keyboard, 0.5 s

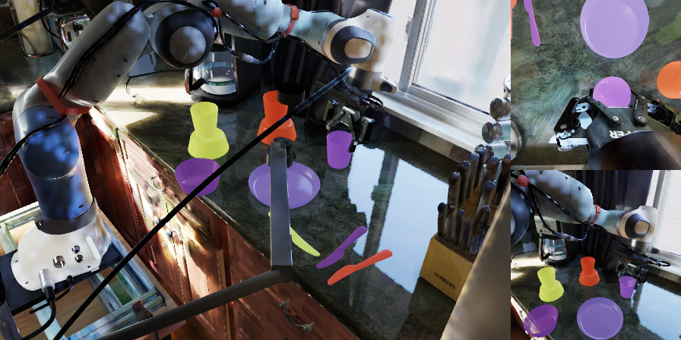R 228 674 1005, -20 97 -16, -62 0 78, 77. Camera 746, 0 60 80, 100 0 0

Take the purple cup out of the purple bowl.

> a1 f10 z11
